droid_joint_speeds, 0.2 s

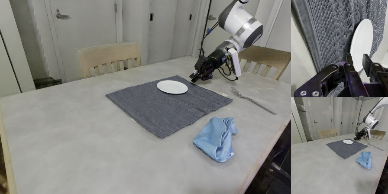R joints -37 45 8 -102 55 116 -53, 589 -129 49, 24 77 -58, 18 56 81, 23. Camera 207 511 325, 65 -59 -48, -65 -76 5

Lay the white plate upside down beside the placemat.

[0.01, 0.00, 0.00, 0.01, 0.01, 0.00, 0.00, 0.74]
